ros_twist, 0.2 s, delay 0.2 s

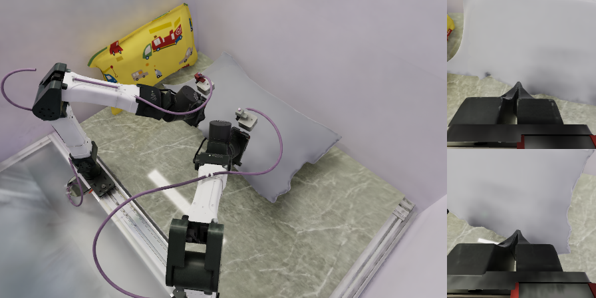R 377 -62 179, 80 19 -57, 24 -97 0, 0. L 388 129 176, 82 8 -57, 9 -100 -2, 0. Camera -17 -402 951, 39 41 -83, 72 -69 0

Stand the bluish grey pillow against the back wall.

right_twist: {linear: {x: 0.032, y: 0.006, z: -0.049}, angular: {x: 0.01, y: -0.01, z: 0.01}}
right_gripper: {position: 0.000}
left_twist: {linear: {x: 0.032, y: -0.003, z: -0.056}, angular: {x: 0.02, y: 0.00, z: -0.01}}
left_gripper: {position: 0.000}
